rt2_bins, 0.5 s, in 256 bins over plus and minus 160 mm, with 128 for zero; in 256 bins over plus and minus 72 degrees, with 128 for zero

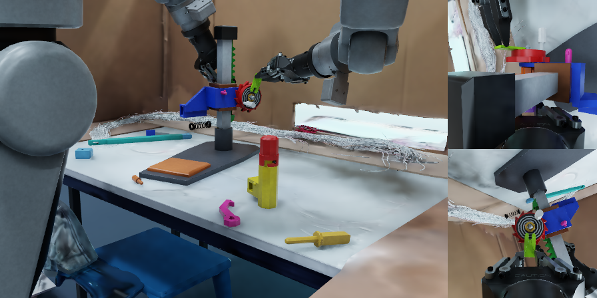R 553 -22 181, 19 95 -25, -91 26 32, 19. L 566 78 133, 49 -15 -86, -82 24 -52, 20. Camera -270 -672 272, 71 66 -24, 68 -73 1

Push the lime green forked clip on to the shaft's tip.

0 123 128 116 127 127 127 255 128 129 128 128 128 128 255
